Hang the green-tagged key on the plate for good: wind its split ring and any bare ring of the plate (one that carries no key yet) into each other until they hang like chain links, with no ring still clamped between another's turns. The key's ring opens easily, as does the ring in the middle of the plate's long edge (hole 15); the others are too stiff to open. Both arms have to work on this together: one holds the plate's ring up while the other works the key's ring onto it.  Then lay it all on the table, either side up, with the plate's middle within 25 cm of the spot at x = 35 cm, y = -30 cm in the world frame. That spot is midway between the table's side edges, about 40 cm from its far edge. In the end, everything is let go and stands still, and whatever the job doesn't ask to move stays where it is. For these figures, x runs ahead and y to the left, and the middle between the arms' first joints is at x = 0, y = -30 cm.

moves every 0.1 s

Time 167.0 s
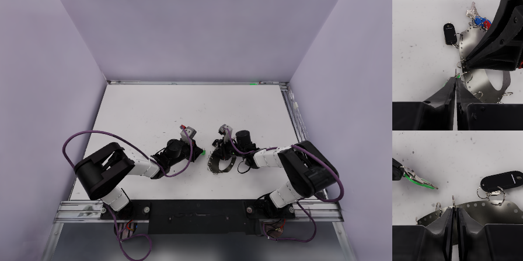C559 R520707342426553542563532571002 L511693346574538556567466434004

L513509498500506501497
L513510497500505501497
L512512496500505502497
L510514495500505502497
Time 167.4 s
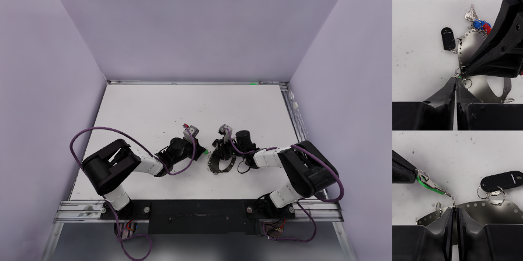C559 R520707342426553542563532571002 L514693348575537555566465434004

L510515494500505501497
L509518492500505502497
L508520491499505503497
L506523489498505504497
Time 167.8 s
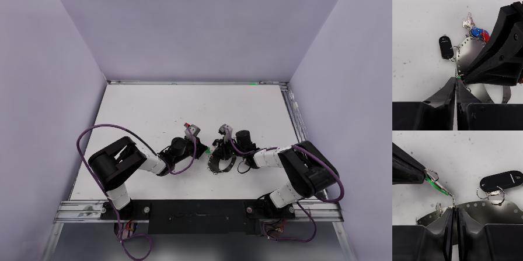C559 R520707342426553542563532571002 L516693350576533556565465433004

L504526487497505506497
L503529485496505507497
L501530484495505507497
L500529483495504507497
